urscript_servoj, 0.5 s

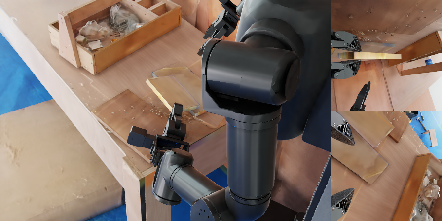R joints 10 -9 -10 -132 45 72 70, 380 -327 150, 54 18 -82, 30 -96 -2, 92. L joints 7 11 -25 -83 63 27 -27, 335 -97 77, 48 -87 -14, -19 -26 95, 16. Camera -168 754 1037, 38 -60 -70, -84 -54 0
servoj([0.1795, -0.1572, -0.1814, -2.3063, 0.7878, 1.2650, 1.2223]) # right
rq_move(0) # right
servoj([0.1270, 0.2001, -0.4327, -1.4565, 1.0991, 0.4635, -0.4750]) # left
rq_move(211) # left

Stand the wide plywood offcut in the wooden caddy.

servoj([-0.0446, 0.1689, -0.5700, -1.4596, 1.0606, 0.4482, -0.2503]) # left
rq_move(255) # left
